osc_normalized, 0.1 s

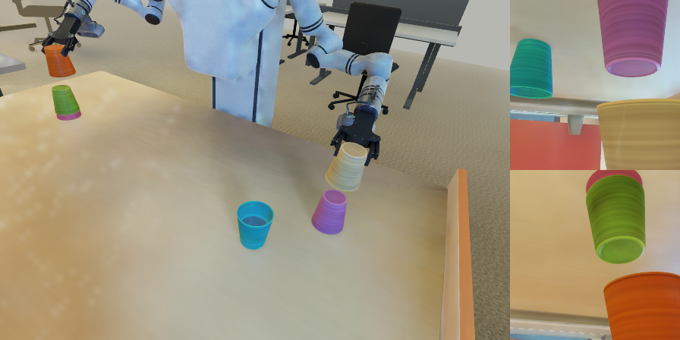R 306 -406 226, 80 31 -51, -36 93 0, 59. L 280 546 195, 96 11 -26, -13 99 -6, 59. Camera 852 616 513, -73 -37 -58, -50 86 8

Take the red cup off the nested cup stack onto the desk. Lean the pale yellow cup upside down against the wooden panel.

[0.013, 0.031, 0.027, -0.021, 0.004, 0.022, -0.51, 0.003, 0.018, 0.010, -0.001, 0.014, 0.008, -0.53]
